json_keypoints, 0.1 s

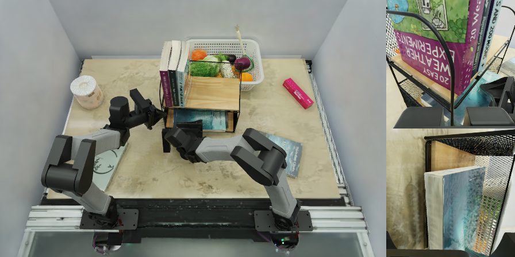R 358 -18 49, 85 -2 -53, 53 2 85, 51. L 377 131 111, 56 -79 -25, -82 -58 2, 2. Camera -154 8 959, 49 0 -87, 1 -100 0
{"right": {"points": [256.9, -15.8, 113.1, 339.6, -19.1, 19.3, 377.3, -17.6, 79.2]}, "left": {"points": [310.1, 225.9, 140.5, 367.6, 124.2, 110.9, 386.0, 137.2, 110.5]}}

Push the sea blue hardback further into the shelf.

{"right": {"points": [267.5, -9.6, 127.6, 354.3, -11.6, 37.6, 389.1, -11.9, 98.6]}, "left": {"points": [307.0, 226.1, 142.8, 365.5, 125.0, 113.8, 381.8, 136.5, 113.6]}}
